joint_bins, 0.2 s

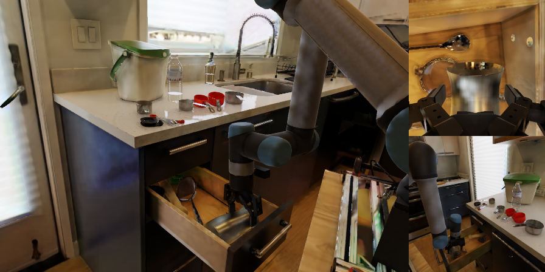R joints -193 -34 126 -172 -91 86, 415 37 -250, -17 3 -98, -97 16 18, 85. Camera 43 643 280, 64 -69 -35, -71 -70 7

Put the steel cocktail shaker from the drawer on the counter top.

128 129 128 127 128 128 255
